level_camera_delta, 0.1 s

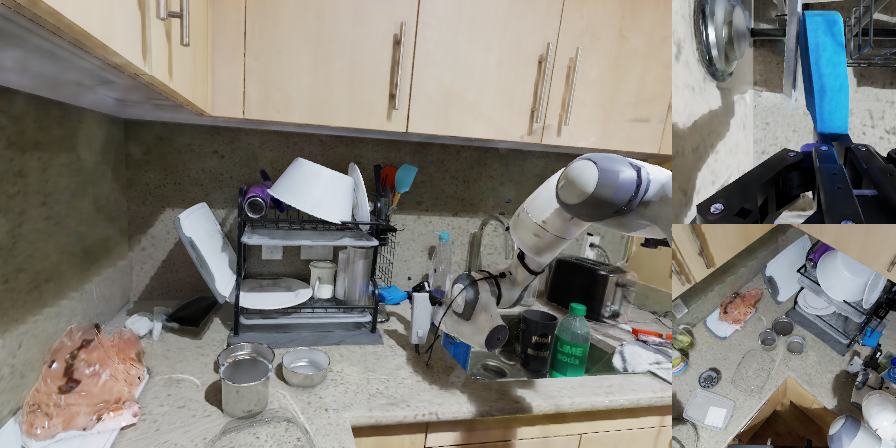R 254 397 1053, -40 8 91, -2 -100 8, 9. Camera 494, 1 17 98, 100 -6 0

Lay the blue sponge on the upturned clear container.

R517490456501499500491
